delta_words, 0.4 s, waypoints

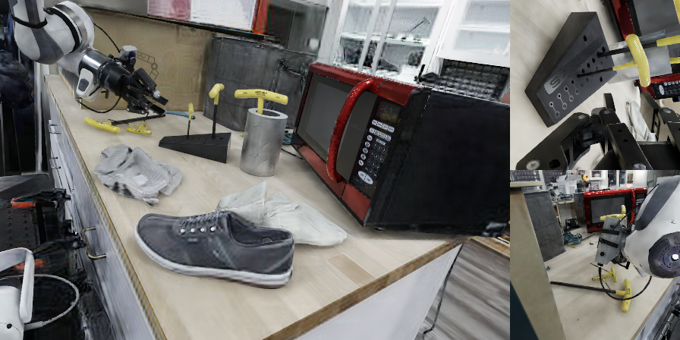R -224 198 844, 93 34 -13, 28 -90 -35, 32. Camera 306, 6 37 93, 99 -17 0

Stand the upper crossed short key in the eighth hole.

R left 48 down 11 away 28 tipaway 32 cw 26 tipleft 26 open 2
